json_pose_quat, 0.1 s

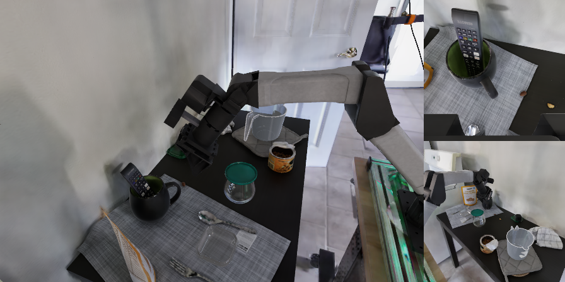R 553 127 135, 55 20 -81, 28 -96 -5, 29. Camera 317 551 558, 34 -75 -57, -92 -39 -3
{"arm": {"position": [0.553, 0.127, 0.135], "rotation": [0.066, -0.942, -0.127, -0.303], "gripper": 0.029}}

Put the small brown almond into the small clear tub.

{"arm": {"position": [0.578, 0.101, 0.121], "rotation": [0.074, -0.928, -0.170, -0.323]}}
